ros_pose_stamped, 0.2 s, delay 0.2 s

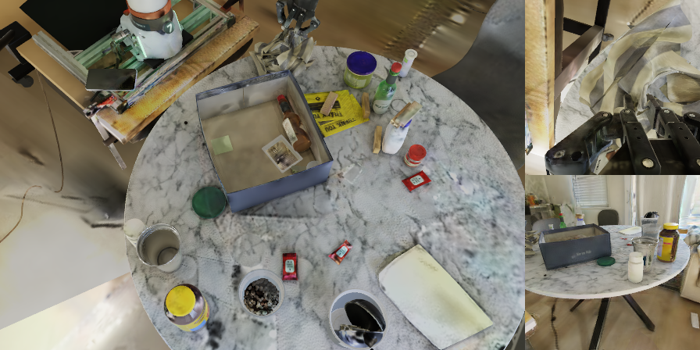R 335 215 103, -15 -31 -94, 95 22 -22, 21. Camera 871 -514 985, -30 34 -89, 75 66 0
pose: {position: {x: 0.3348, y: 0.2148, z: 0.1032}, orientation: {x: 0.601, y: 0.780, z: -0.170, w: 0.037}}
gripper: {position: 0.0207}

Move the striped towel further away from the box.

pose: {position: {x: 0.3512, y: 0.2298, z: 0.1185}, orientation: {x: 0.601, y: 0.781, z: -0.169, w: 0.038}}
gripper: {position: 0.0002}
